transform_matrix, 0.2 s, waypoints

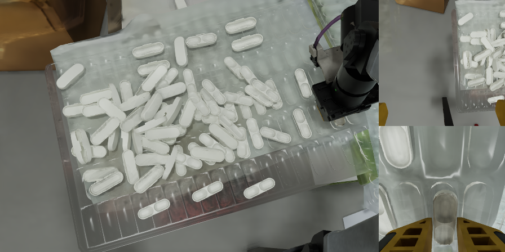R 258 -349 118, -5 -15 -99, 1 -99 15, 18. L 271 246 385, 46 -2 -89, -3 -100 1, 93. Camera 104 -12 783, 29 -8 -96, -27 -96 0
right matrix: 0.998 0.013 -0.055 0.258 0.005 -0.989 -0.150 -0.349 -0.056 0.149 -0.987 0.118; gripper: 0.018
left matrix: 0.888 -0.029 0.458 0.271 -0.020 -1.000 -0.023 0.246 0.459 0.011 -0.889 0.385; gripper: 0.093

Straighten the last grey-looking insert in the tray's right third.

right matrix: 0.998 0.014 -0.054 0.258 0.006 -0.989 -0.150 -0.349 -0.056 0.149 -0.987 0.118; gripper: 0.014
left matrix: 0.888 -0.028 0.458 0.270 -0.020 -1.000 -0.023 0.246 0.459 0.011 -0.889 0.385
